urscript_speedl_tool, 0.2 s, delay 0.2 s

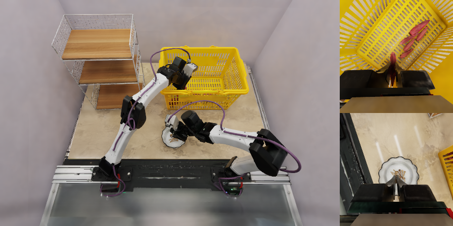R 30 887 353, -71 67 21, 29 1 96, 5. L 86 846 642, 49 77 41, 68 -4 -74, 12. Camera 957, 1 88 48, 100 -1 0

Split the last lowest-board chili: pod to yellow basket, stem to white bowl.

speedl(in_tool([-0.017, -0.005, 0.015, -0.05, 0.06, 0.05]), a=5) # right
rq_move(245) # right
speedl(in_tool([-0.057, -0.005, 0.025, 0.06, -0.21, -0.04]), a=5) # left
rq_move(224) # left
